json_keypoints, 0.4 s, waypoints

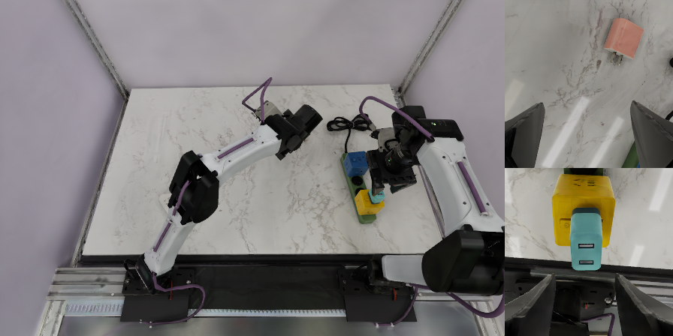R 218 -319 167, 15 2 -99, 13 -99 0, 48. L 410 -79 122, 68 5 -74, 52 -74 43, 68. Camera -111 15 855, 50 3 -87, 1 -100 -3
{"right": {"points": [199.6, -320.9, 285.8, 213.3, -285.2, 167.0, 221.9, -352.7, 167.3]}, "left": {"points": [328.7, -85.4, 210.3, 432.9, -111.6, 141.0, 386.6, -46.6, 103.1]}}

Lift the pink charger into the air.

{"right": {"points": [196.7, -321.2, 294.8, 210.9, -285.0, 176.2, 219.5, -352.6, 176.2]}, "left": {"points": [332.4, -123.0, 168.7, 452.1, -140.7, 126.8, 420.5, -62.4, 98.2]}}
